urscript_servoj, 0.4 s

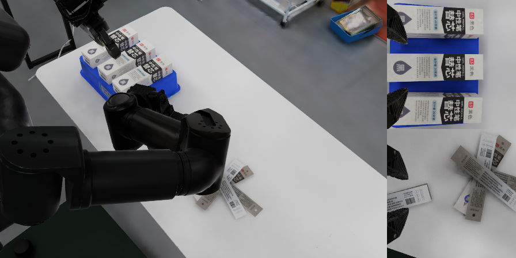R joints -75 -27 109 -121 -159 -82 -79, 349 -116 63, 5 -21 -98, -95 -31 1, 45. L joints -59 62 -58 -104 142 54 75, 444 261 162, 25 -1 -97, -4 -100 0, 69. Camera -43 -610 1064, 42 43 -80, 72 -69 1
servoj([-1.3159, -0.4757, 1.9019, -2.1160, -2.7771, -1.4361, -1.3718]) # right
rq_move(132) # right
servoj([-1.0305, 1.0804, -1.0107, -1.8139, 2.4870, 0.9373, 1.3168]) # left
rq_move(67) # left

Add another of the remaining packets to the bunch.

servoj([-1.2983, -0.5721, 1.6995, -1.8833, -2.8685, -1.5113, -1.4239]) # right
rq_move(130) # right
